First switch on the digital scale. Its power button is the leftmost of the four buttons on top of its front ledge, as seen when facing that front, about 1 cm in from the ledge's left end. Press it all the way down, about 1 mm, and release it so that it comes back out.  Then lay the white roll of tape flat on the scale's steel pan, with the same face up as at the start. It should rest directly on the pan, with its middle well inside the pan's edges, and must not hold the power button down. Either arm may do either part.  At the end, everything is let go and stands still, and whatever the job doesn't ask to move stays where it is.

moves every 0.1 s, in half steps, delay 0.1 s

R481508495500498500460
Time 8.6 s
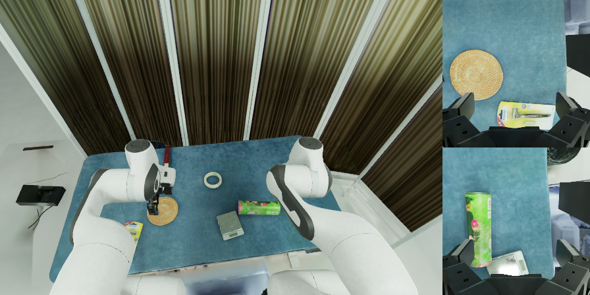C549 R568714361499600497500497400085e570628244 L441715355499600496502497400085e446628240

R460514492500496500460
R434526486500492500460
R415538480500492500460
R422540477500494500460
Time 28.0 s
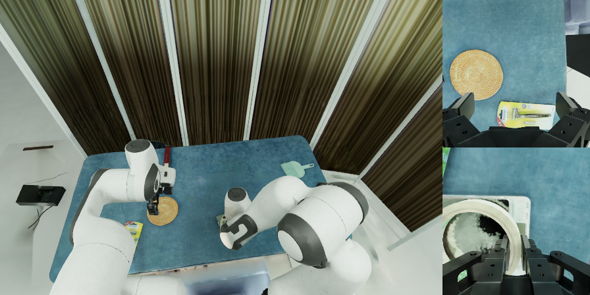C549 R519777354502600499532498405012e558623300 L441714355499600497502497400085e446628240

R483506522
R483504522
R484502524
R484502524
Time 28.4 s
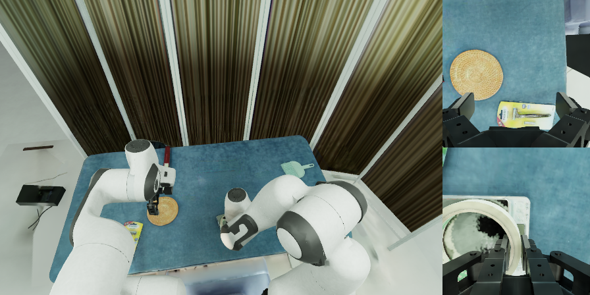C549 R519777354502600499532498405012e558624301 L441714355499600497502497400085e446628240

R485502521
R485502517
R488502509
R491502504
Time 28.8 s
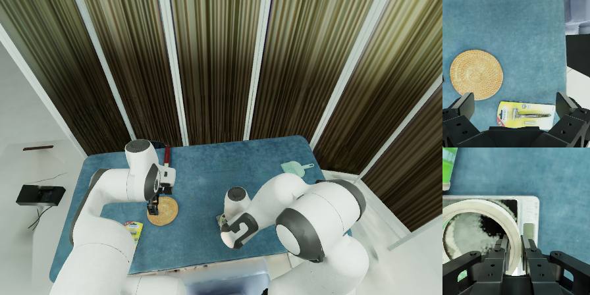C549 R518778357500600500530500405012e558624303 L441714355499600497502497400085e446628240

R496500500
hold
hold
hold
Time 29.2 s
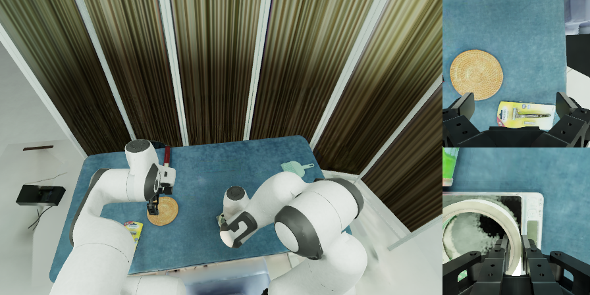C549 R517778357500600500530500405012e557625304 L441714355499600497502497400085e446628240

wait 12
R503500497
R502500495
R502500495
hold
hold
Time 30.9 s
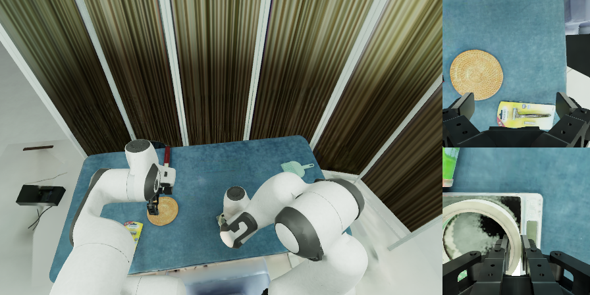C549 R517778357500600500530500405012e557624303 L441714355499600497502497400085e446628240

hold
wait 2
R498500501500500500533
R498500501500500500533
R500500500500500500532
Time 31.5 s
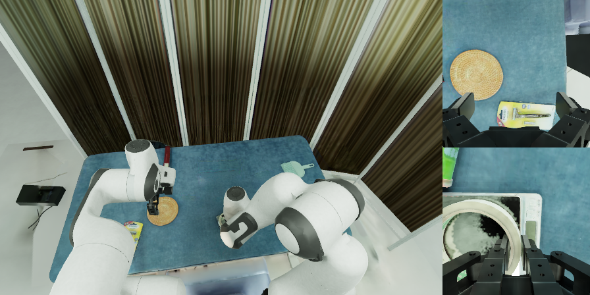C549 R517778357500600500530500405018e557624303 L441714355499600497502497400085e446628240

R500500500498500501522
R500488500498500501513
R500478500
R500448500
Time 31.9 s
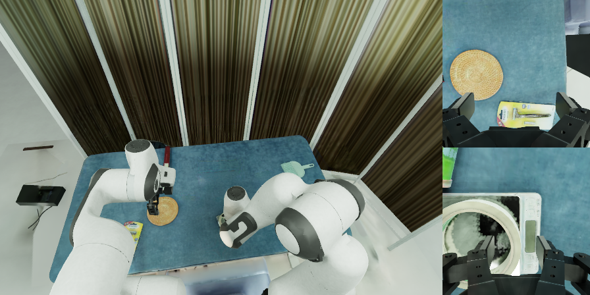C549 R517777357500600500529500404045e557624302 L441714355499600497502497400085e446628240

R501422502
R501404504
R501396504
R501408504504496499500
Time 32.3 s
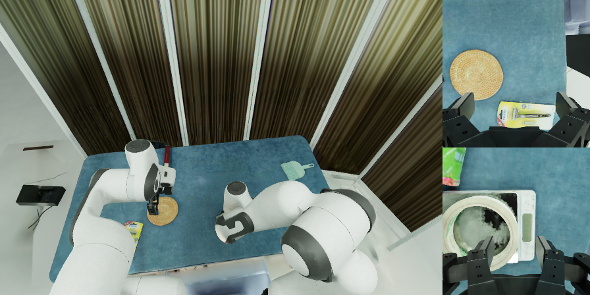C549 R517768357500600498529498404045e559622291 L441714355499600497502497400085e446628240

R501422502
R503446501
R503466503
R503482503
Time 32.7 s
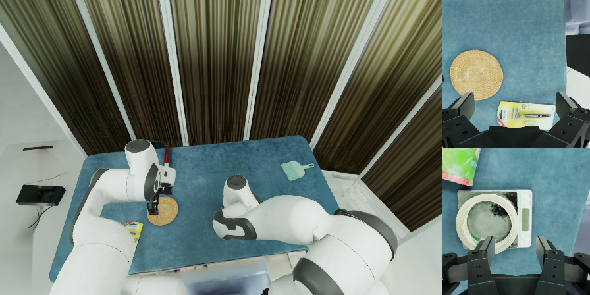C549 R517757357500600500529500404045e561620278 L441714355499600497502497400085e446628240

R501494504
hold
hold
R501502504
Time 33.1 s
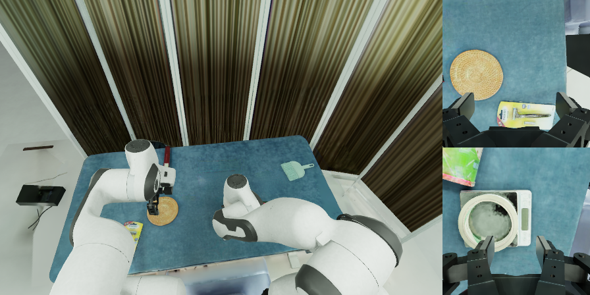C549 R517755356501600501529501404045e562620275 L441714355499600497502497400085e446628240

R501502504
R501500504
R500500504
R497500503
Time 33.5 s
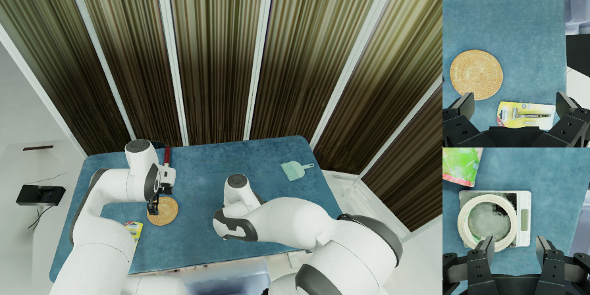C549 R517755357501600500530500405045e562620275 L441714355499600497502497400085e446628240

R497500503
R497502503
R496502501
R498502501
R498504501
R498504501
hold
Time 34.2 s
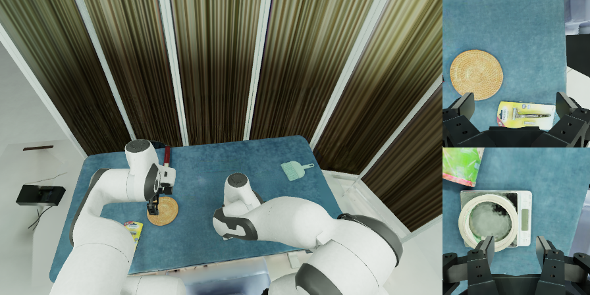C549 R517755357500600500530500405045e562620276 L441714355499600497502497400085e446628240

hold
hold
hold
hold
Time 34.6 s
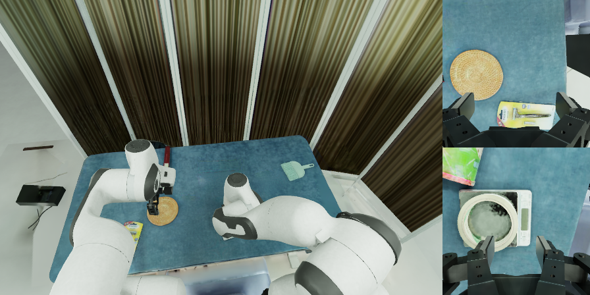C549 R517755357500600499530499405045e562620276 L441714355499600497502497400085e446628240

hold
hold
hold
hold
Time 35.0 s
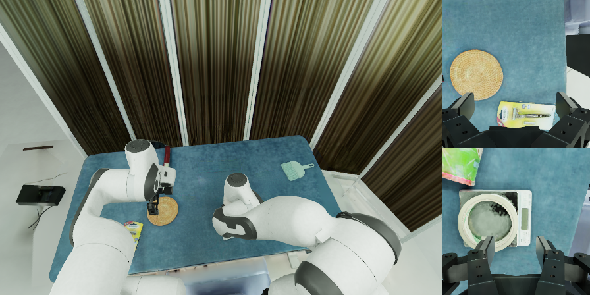C549 R517755357500600499530499405045e562620277 L441714355499600497502497400085e446628240

hold
hold
hold
hold
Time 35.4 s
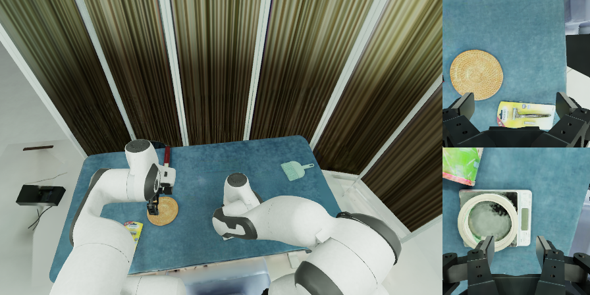C549 R517755357500600499530499405045e562620277 L441714355499600497502497400085e446628240

hold
hold
hold
hold
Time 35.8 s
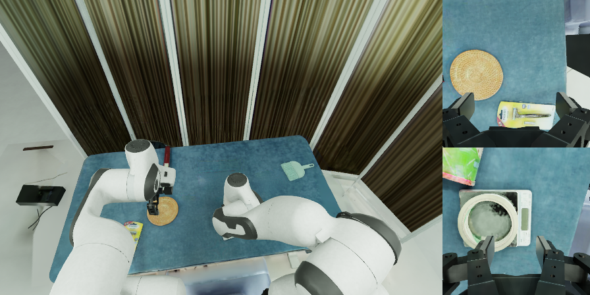C549 R517755357500600499530499405045e562620277 L441714355499600497502497400085e446628240

done
